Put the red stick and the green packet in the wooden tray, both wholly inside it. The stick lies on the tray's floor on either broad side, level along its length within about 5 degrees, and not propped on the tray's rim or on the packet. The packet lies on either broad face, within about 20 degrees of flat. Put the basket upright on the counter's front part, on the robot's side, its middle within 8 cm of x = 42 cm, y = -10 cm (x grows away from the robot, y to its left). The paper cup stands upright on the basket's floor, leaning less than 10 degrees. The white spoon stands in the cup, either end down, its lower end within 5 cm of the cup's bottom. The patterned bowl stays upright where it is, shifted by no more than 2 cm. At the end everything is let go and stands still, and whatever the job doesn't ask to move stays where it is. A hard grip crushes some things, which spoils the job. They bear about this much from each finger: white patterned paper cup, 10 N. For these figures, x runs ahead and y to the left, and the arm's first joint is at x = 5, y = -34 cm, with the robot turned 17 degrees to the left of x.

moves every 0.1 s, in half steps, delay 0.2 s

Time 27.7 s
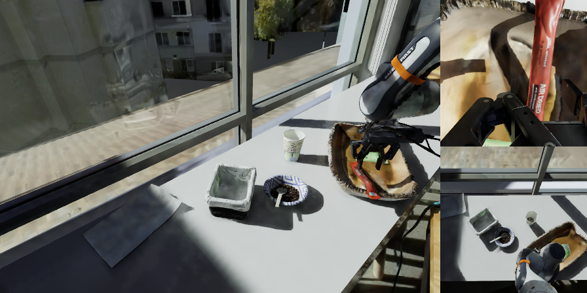C534 R618641418502600493401503516053e631490345

R488498477495502508500
R493498484496500506500
R497498490
hold
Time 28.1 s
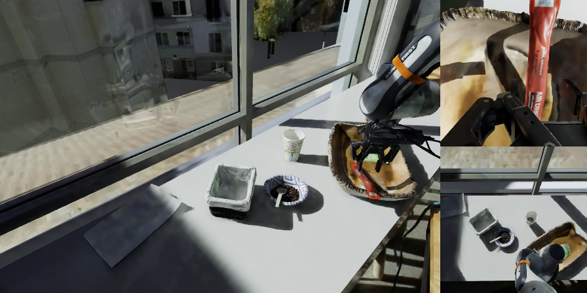C534 R617641415500600491402501518053e632489345

hold
R506500504
R506502504
R504502504
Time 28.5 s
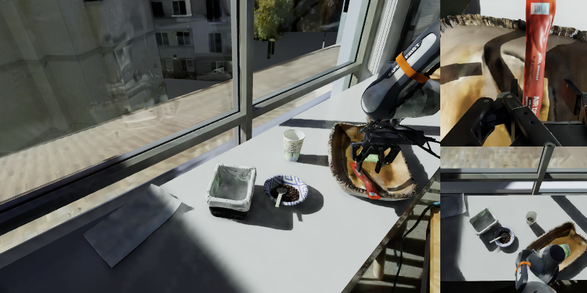C534 R616641414498600490402500518053e634489344

hold
hold
hold
hold
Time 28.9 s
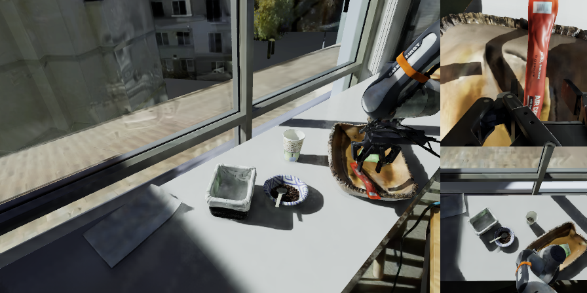C534 R616641414498599490401499517053e634489344

R500508506496502498500
R501514510492502501500
R501530518488502499500
R504542524486500497500
R508554524488498495500
R511564521490498493500
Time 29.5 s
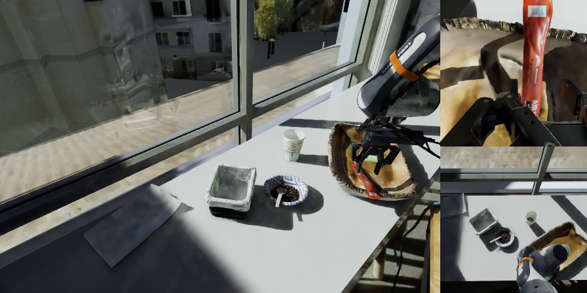C534 R615642414494599486402497519053e630490346

R513558517494498492500
R511548513495498492500
R509530511
R505514512
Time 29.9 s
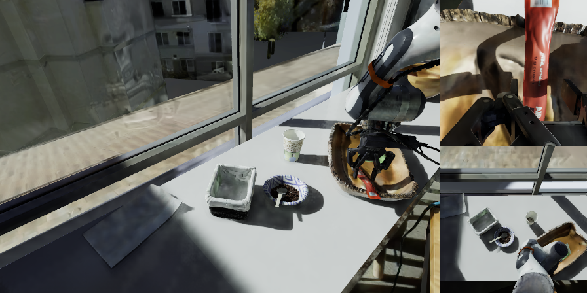C534 R616650415495598481402498519053e619495352

R503504514502500498460
R503500512502502500460
R503498512502502500460
R503498510502500500461
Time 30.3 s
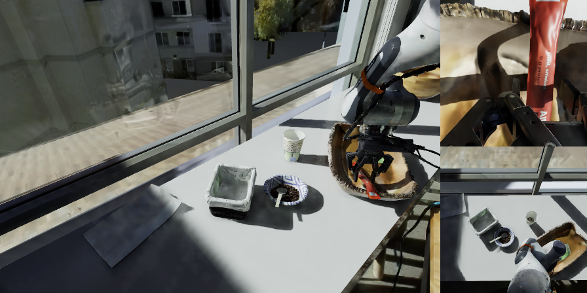C534 R616653415497598480402500518045e616498354

R503500510500500500470
R502500506500500500479
R502490504500500498480
R502480500500500498480
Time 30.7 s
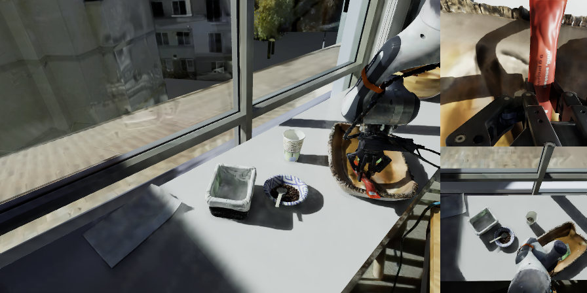C534 R616653416496598480402500518021e616498354

R500462500
R502446496
R498438494
R493438488
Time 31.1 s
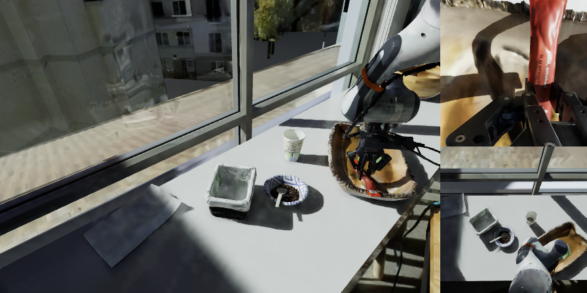C534 R617651417497598480402501517021e617497353

R491454485
R493472480
R495486478
R499492478
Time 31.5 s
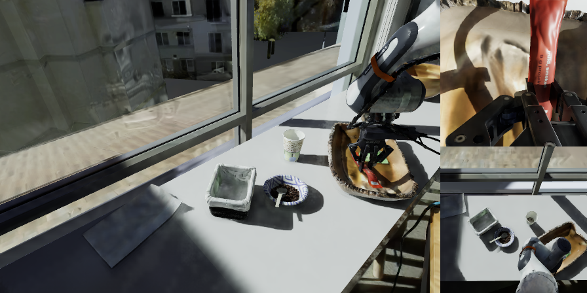C534 R617644419497598481402500517021e622494351

R501494478
R499494480
R497492484
R497494490
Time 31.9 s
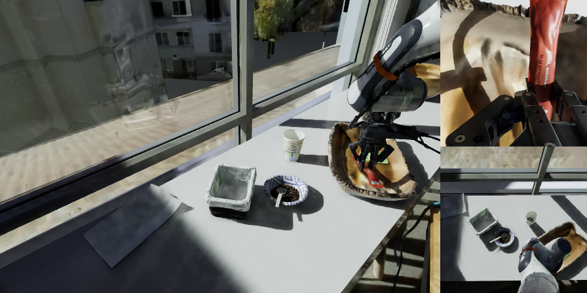C534 R617644418497598480402500518021e623493350

R498494496
hold
hold
hold
